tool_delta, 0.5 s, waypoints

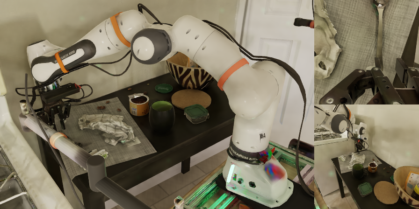R -388 835 1175, 14 98 -17, -76 -1 -65, 31. Camera 871, 0 53 85, 100 0 0

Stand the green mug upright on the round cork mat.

R594418408501501501505
